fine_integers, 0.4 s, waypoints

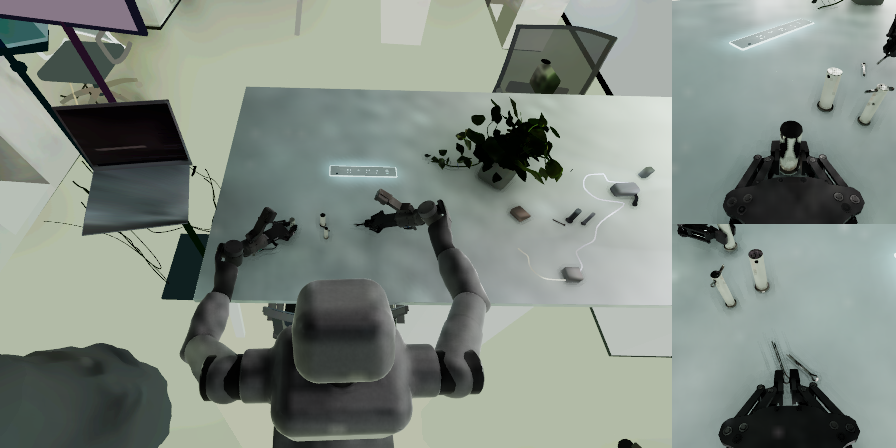R 595 -133 48, 29 73 -62, 93 -37 0, 7. L 601 146 32, 64 -70 -31, -73 -68 1, 19. Camera -140 32 1151, 55 -4 -83, -3 -100 3
59517,-13340,4839,-20281,-13791,-9833,734,60084,14626,3237,20354,-8858,14705,1942

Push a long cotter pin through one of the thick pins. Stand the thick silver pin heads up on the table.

56978,-1937,10829,-19394,-14525,-9589,148,55909,17537,3601,21981,-6650,15974,0
